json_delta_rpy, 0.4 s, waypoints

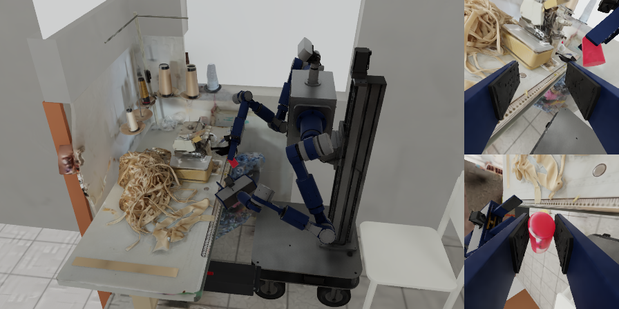R 332 119 177, 15 72 -67, 8 -69 -72, 25. L 340 248 145, 50 -82 -29, -74 -58 34, 50. Camera 113 1616 1232, 12 -82 -56, -99 -14 0

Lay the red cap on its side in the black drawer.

{"right": {"position": {"x": -0.1, "y": 0.0, "z": 0.0}, "rotation": {"roll": -0.1, "pitch": -0.1, "yaw": 0.1}, "grip": 0.00}, "left": {"position": {"x": -46.0, "y": -69.3, "z": 18.0}, "rotation": {"roll": -14.0, "pitch": 8.0, "yaw": -8.0}}}
